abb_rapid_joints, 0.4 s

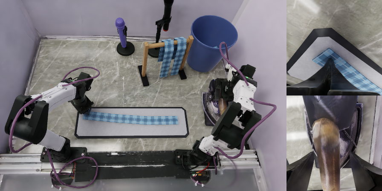R joints -29 85 60 -43 -11 -24, 280 -445 100, 43 -2 -90, -5 -100 0, 70. L joints -18 84 44 -45 -9 -62, 210 231 25, 13 11 -98, 69 -72 1, 0. Camera -217 -6 980, 49 -4 -87, 1 -100 6
T_ROB_R: MoveAbsJ [-29.3,85.0,60.5,-43.0,-10.8,-24.2], vmax, fine, tool0;
T_ROB_R: g_MoveTo 69.8;
T_ROB_L: MoveAbsJ [-18.3,83.7,43.6,-45.4,-8.9,-61.7], vmax, fine, tool0;
T_ROB_L: g_MoveTo 0.0;

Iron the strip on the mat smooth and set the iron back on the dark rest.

T_ROB_R: MoveAbsJ [-28.5,84.0,72.6,-57.8,-10.6,-24.2], vmax, fine, tool0;
T_ROB_R: g_MoveTo 70.0;
T_ROB_L: MoveAbsJ [-15.4,77.6,47.6,-56.6,-8.7,-59.2], vmax, fine, tool0;
